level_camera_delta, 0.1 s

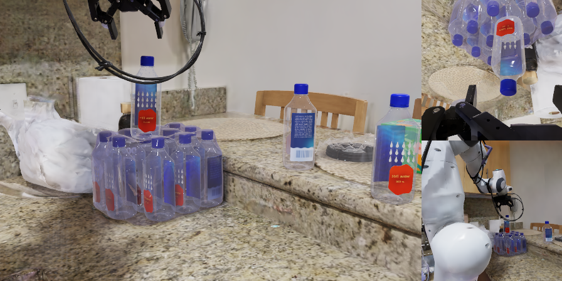R -144 -22 891, 10 80 59, -99 3 13, 87. Camera 370, 0 21 98, 100 0 0

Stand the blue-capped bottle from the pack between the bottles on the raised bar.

R506503505496502504501
